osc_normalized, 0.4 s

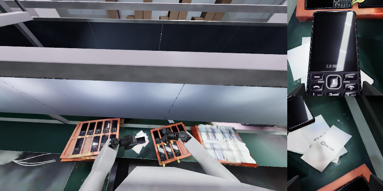R 341 -87 213, 18 79 -59, 97 -25 -4, 69. L 287 137 176, 17 -68 -72, -98 -22 -2, 55. Base. Camera 162 60 1005, 62 0 -78, 2 -100 1

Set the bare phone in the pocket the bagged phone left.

[-0.176, 0.121, 0.032, 0.021, -0.029, 0.145, -0.67, 0.047, -0.302, 0.002, 0.002, -0.002, -0.282, -0.12, 0.000, 0.000, 0.000]
